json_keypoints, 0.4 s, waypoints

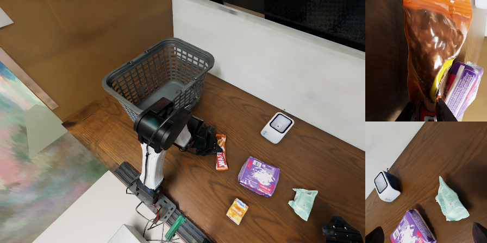R 244 -243 210, 86 1 -51, -35 -71 -61, 75. L 331 154 26, 46 -73 -50, 25 -44 86, 18. Camera -30 69 755, 44 36 -83, 63 -78 0
{"right": {"points": [140.9, -244.2, 270.9, 261.1, -209.7, 239.1, 227.8, -276.8, 181.4]}, "left": {"points": [275.5, 241.4, 86.5, 335.7, 145.3, 42.7, 326.0, 162.1, 9.5]}}

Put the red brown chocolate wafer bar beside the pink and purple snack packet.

{"right": {"points": [141.3, -244.2, 270.6, 261.6, -210.0, 239.1, 228.3, -277.5, 181.4]}, "left": {"points": [273.4, 239.4, 78.8, 331.1, 142.7, 33.8, 321.6, 157.6, 3.3]}}
